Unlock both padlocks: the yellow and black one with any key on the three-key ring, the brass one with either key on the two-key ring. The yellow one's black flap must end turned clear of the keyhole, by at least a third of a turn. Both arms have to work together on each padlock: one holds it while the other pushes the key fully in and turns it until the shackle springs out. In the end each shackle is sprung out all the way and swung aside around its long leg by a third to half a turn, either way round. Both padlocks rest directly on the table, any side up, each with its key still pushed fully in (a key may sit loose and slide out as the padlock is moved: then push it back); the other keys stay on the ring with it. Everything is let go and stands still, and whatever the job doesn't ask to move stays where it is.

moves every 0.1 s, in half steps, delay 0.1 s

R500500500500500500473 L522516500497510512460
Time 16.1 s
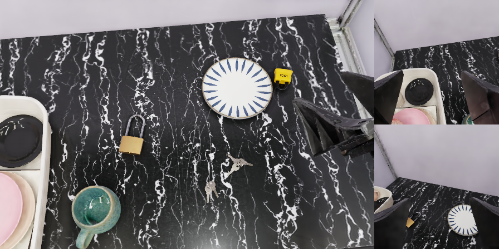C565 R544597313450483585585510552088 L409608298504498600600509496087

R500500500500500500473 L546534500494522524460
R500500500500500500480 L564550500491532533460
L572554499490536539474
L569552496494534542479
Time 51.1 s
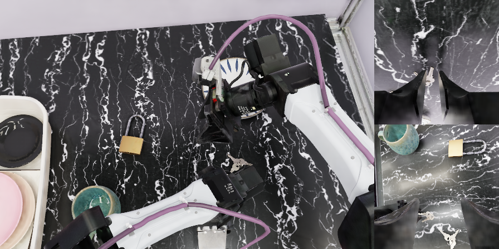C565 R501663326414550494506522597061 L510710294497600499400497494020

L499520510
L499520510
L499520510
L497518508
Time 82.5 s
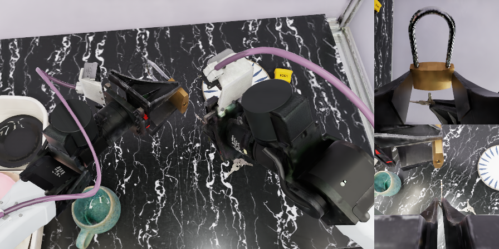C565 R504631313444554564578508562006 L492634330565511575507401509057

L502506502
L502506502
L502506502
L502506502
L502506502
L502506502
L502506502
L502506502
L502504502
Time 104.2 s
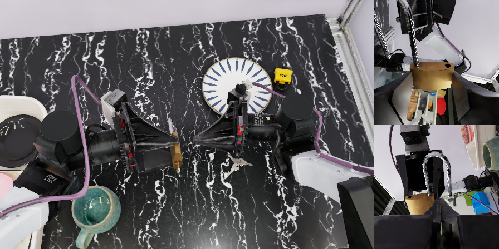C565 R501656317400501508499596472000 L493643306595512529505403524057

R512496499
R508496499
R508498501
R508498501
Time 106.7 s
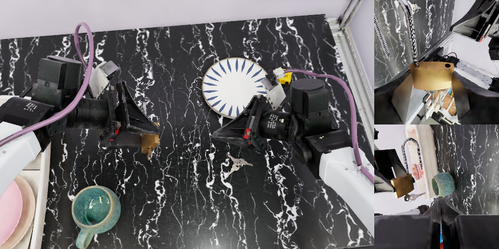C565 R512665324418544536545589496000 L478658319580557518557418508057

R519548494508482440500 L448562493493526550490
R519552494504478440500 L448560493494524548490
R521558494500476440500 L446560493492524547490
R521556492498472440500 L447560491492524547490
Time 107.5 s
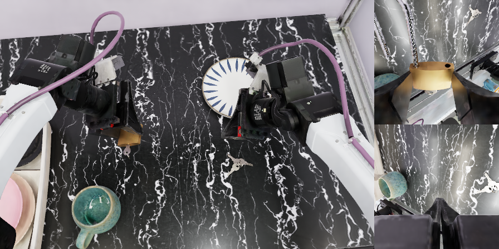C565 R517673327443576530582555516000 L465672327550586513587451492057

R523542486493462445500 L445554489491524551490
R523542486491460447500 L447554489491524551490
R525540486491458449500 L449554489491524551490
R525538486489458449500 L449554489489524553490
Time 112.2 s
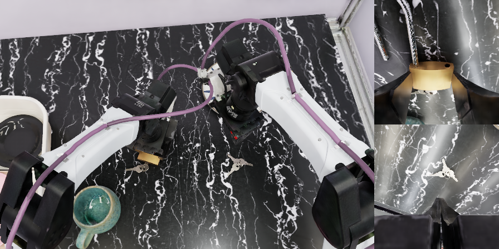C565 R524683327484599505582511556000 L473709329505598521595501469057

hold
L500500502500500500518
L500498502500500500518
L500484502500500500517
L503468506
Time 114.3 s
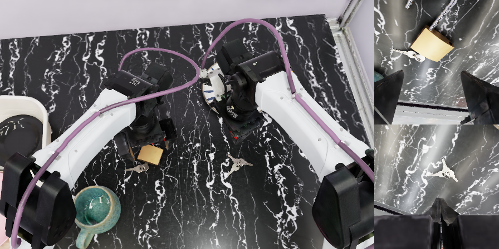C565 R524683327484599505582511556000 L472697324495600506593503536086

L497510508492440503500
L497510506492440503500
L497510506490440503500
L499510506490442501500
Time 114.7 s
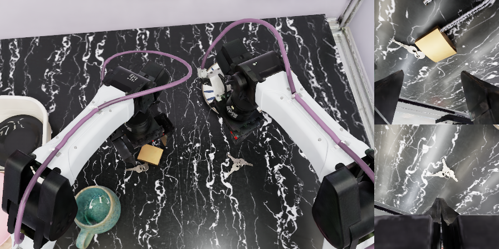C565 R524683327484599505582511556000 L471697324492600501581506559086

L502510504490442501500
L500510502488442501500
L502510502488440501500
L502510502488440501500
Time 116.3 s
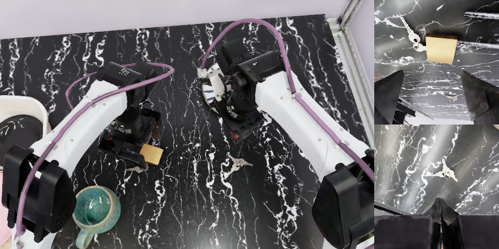C565 R524683327484599505582511556000 L471698323495599486532515593086

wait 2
L498522498
L496544496498500500500
L498556498
L503552508
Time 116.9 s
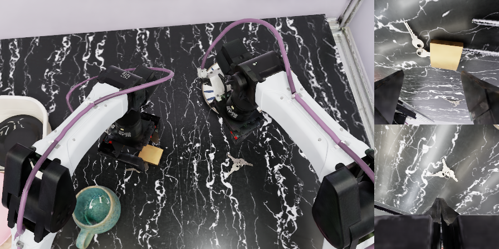C565 R524683327484599505582511556000 L470702321493598482532519593086

L505540513506500497500
L505532511508500497500
L502518500506500497500
L499508490506502497500
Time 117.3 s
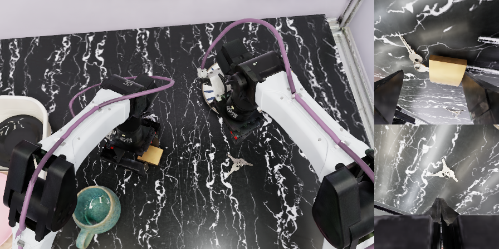C565 R524683327484599505582511556000 L470708321494598482531519593086

L497506484506502499500
L494506479
L492508481508502501500
L492510481514502499500
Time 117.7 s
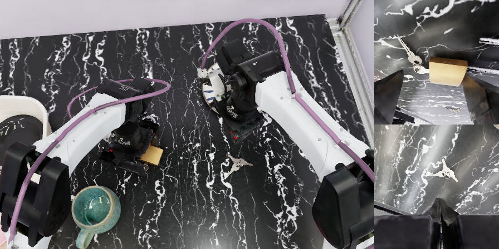C565 R524683327484599505582511556000 L470709320497599486531514594086

L492512483520502498500
L493514485524502496500
L495512491520502498500
L496508496514504501500
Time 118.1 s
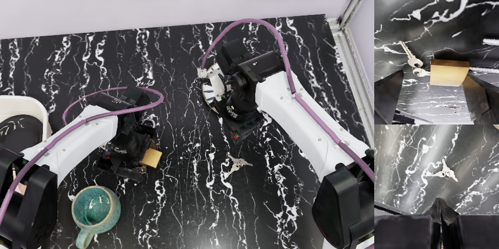C565 R524683327484599505582511556000 L469710318502600495530504595087

L500504504508504505493
L501502508505504507493
L503502508503504506495
L503500510503504506493
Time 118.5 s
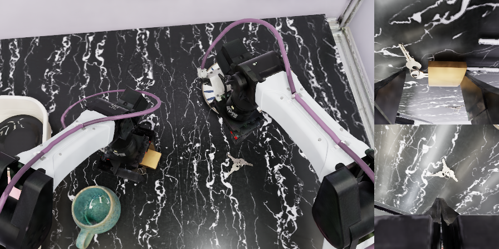C565 R524683327484599505582511556000 L469711319502600498530501595081

L505500514503504506493
L504500516503504506488
L505498514504504504492
L505500513504504504488
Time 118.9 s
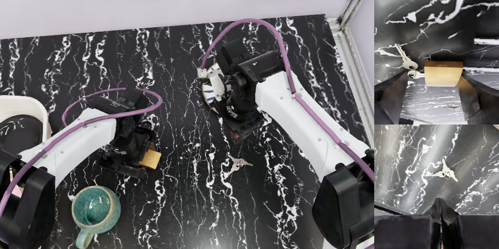C565 R524683327484599505582511556000 L469710320502600498530502595071

L503500510504504504491
L503500508504504504491
L503500508506504505492
L503500508506504505490
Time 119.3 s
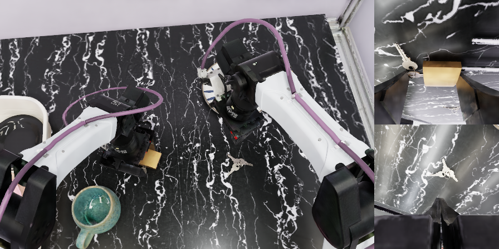C565 R524683327484599505582511556000 L469710320502600497530502595069

L503500508506504505490
L503500508506504505490
L503500508506502503490
L503500508
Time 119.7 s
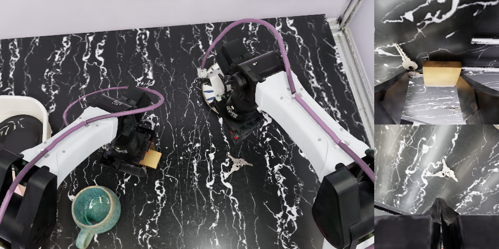C565 R524683327484599505582511556000 L469710320500600498531502595068

L501500506
L501500506
L501500506
L502500504
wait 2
L500500502500500500514
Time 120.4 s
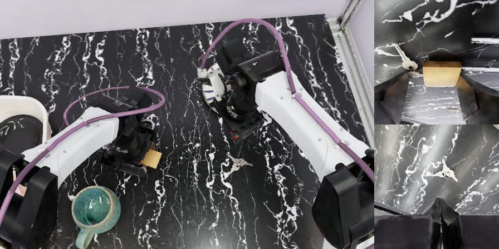C565 R524683327484599505582511556000 L469710320500600498531502595068

hold
L500494500
L500490498498500500492
L502480496498500500494
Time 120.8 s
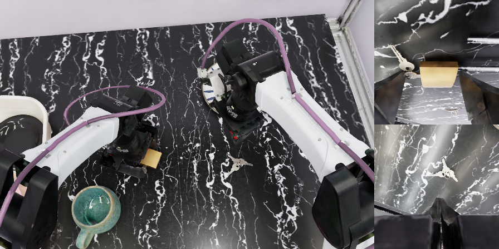C565 R524683327484599505582511556000 L469711321499600500531500595080

L502470496
L503440494
L503414494
L501392492
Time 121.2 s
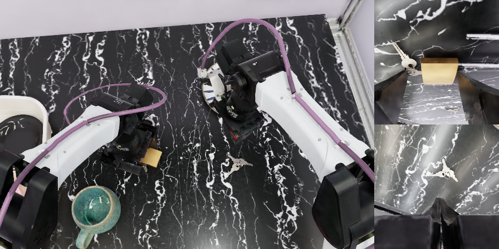C565 R524683327484599505582511556000 L469708322498600501532500595074

L499378488
L496390480494498497500
R500508500500496496524 L507404472508508501485
R500516500499492494524 L519416470522516504485
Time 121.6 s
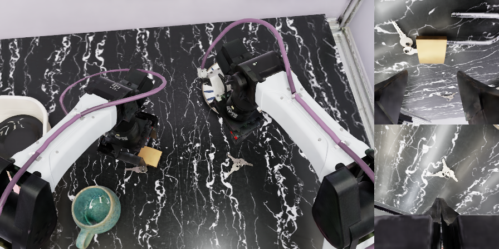C565 R524683327484599505582511556001 L470698324498600501532499595073

R500522500499488492522 L533422469533524507489
R500530500497486488500 L541426474541528508500
R502536502495484486500 L540434486545528508500
R502542504495482486500 L535440495547526508500
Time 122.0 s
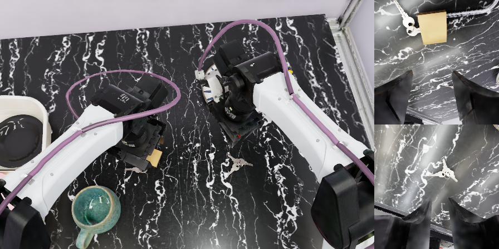C565 R523683327485599505581509558024 L476689319494599515543489589060

R504544504495482486500 L532440499549526509500
R504542504495482486500 L532438501552526507500
R504540504495482486500 L534434503554528507500
R504542504495482486500 L536430505554528507500
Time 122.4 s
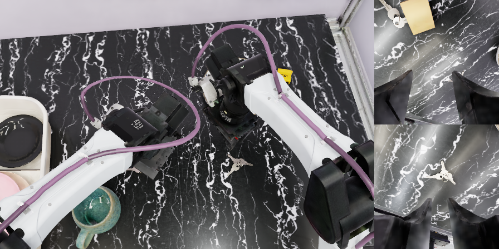C565 R523687327490599503577506563024 L483685317492593536557475578060

R504546504495482486500 L537430508556528507500
R503548506495482486500 L537430508554528507500
R503552506495482486500 L538432506554528507500
R503554506495482486500 L537428508556528507500
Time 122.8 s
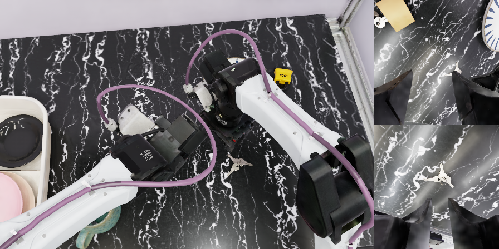C565 R523691326494600500573504568024 L489680316494582557570462561060

R503554506497482488500 L535428509554526505500
R501550508499484490500 L531430509550524505500
R501548508499488492500 L527432511544520502500
R504542504499490492500 L515440513532512499500
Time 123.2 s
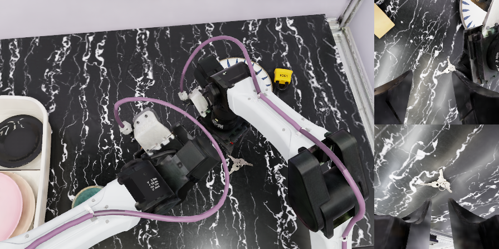C565 R522696327498600499569502572024 L495675315500568573580456541060

R506544501497492492500 L511444511528510499500
R508542499497494494500 L509448509524508496500
R508544497497494494500 L510452503524510498500
R509546495495494493500 L512452499522510498500
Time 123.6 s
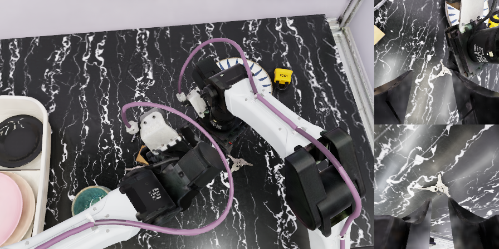C565 R522698328499600499568501573024 L498672316502560580583454532060

R508548497495494493500 L512450499522512496500
R506546497497496494500 L510450501522510496500
R509542495497496494500 L506454501518508496500
R509536495497496494500 L504456502515504493500
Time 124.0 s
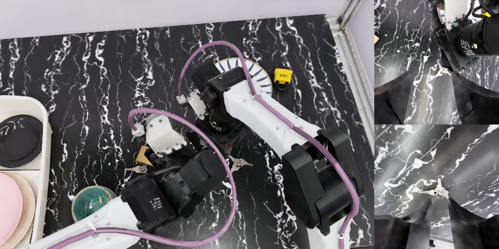C565 R522700328499600499567501574024 L500671316506554584585454524060

R506530497497496494500 L500460502511502493500
R506528497497496494500 L496464502509502493500
R506528497495496493500 L494466499507502493500
R507528495495496493500 L494468499507502493500
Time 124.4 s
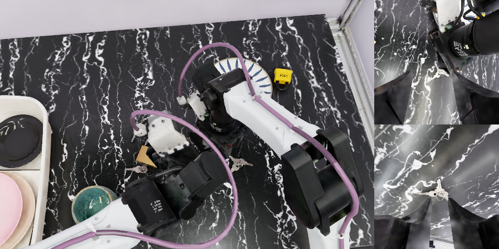C565 R522701328499600499567501574024 L501669316506551586586453521060

R507526495496496496500 L496470500505500492500
R504516496 L500480502
R502504498 L500496502
L500504502
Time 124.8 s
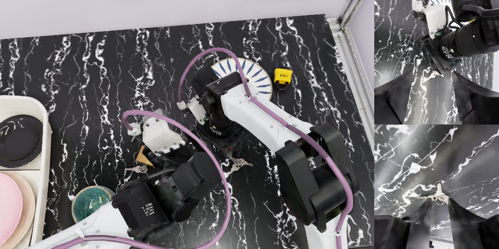C565 R523705327502600497566501575024 L501665316509548587584450519060

L500506502
L500506502
L500506502
L500506502
L500506500
L500506500
L502504500
L500504500
L502504500
L500504500
L502504500
L500504500
L502504500
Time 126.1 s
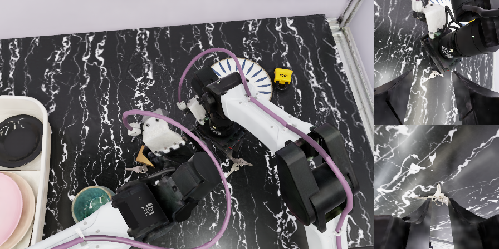C565 R523705327502600498566501575024 L501665316509548587584450520060

hold
hold
hold
hold
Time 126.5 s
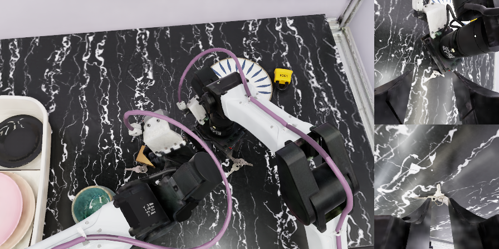C565 R523705327502600498566501575024 L501666316508549587584450520060

hold
R498504502
R498510504 L502496500
R498510504 L502496500
R498514504
R500520502
R500520502
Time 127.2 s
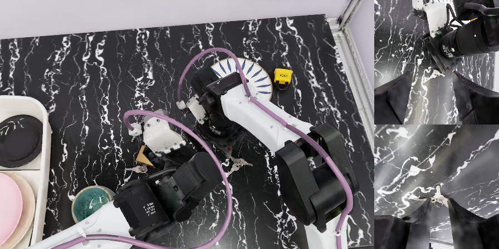C565 R523705328501600499566500575024 L501665316508549587584450520060

R500524500
R500528502
R500528500
R502532496
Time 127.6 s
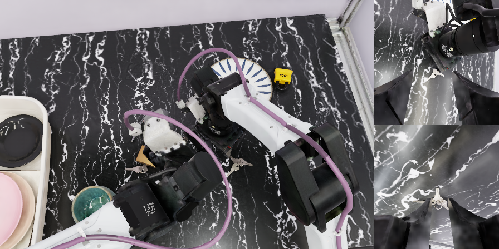C565 R522705329500600500566500575024 L501665316508549587584450520060

R505536492494500497500
R505538490494500495500
R505538490494500495500
R505538492494500497500
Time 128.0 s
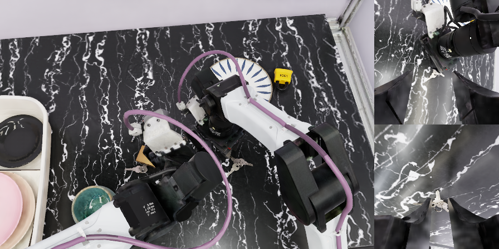C565 R522707328500600500566500575024 L501665316508549587584450520060

R505540490494500497500
R505540490494500497500
R507540491494500497500
R505538492
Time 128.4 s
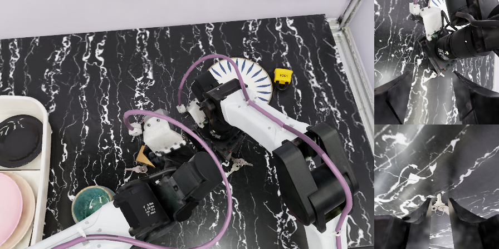C565 R523709327500600500566500575024 L501665316508549587584450520060

R505538492
R505538492
R507540491494500495500
R500500500500500500500
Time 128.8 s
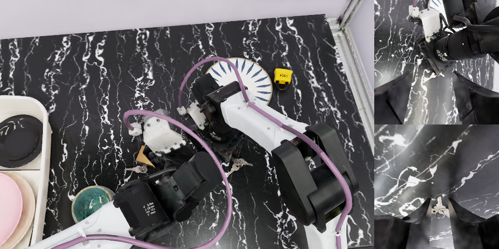C565 R523710327500600500566500575024 L501665316508549587584450520060

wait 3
R500506500
R500512498
R500512498500500500476
R500512498500500500476
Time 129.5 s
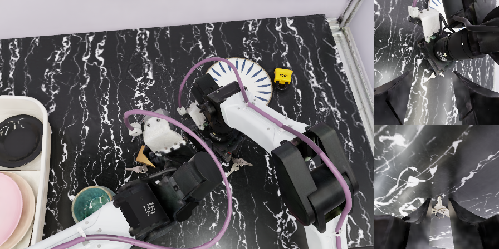C565 R523710327501600500565499576020 L501665316508549587584450520060

R500512498498500500484
R500512496
R500512496
R500510496
R500510496
R500510496
R500510496
R498510496
R498510496
R498510496
R500510498
R500510498
R500498498
R498486496
R498462496
R498436498
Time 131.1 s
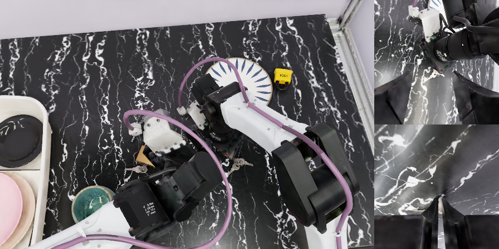C565 R523710327501600501565499576005 L501665316508549587584450520060

R498408500
R498384504
R502396498
R505392494495508512497 L506500501502502502500
